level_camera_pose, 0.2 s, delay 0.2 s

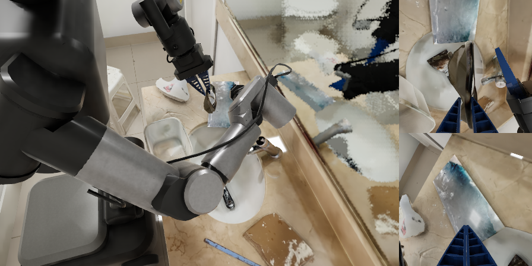R 144 600 534, -4 75 66, 71 49 -51, 0. L 26 528 522, 45 87 -20, 89 -45 1, 13. Camera 740, 1 83 56, 100 -1 0
R536650383496575566571549449000 L507632381545587480589455501013

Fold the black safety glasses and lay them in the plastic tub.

L497634370533594489594468510000
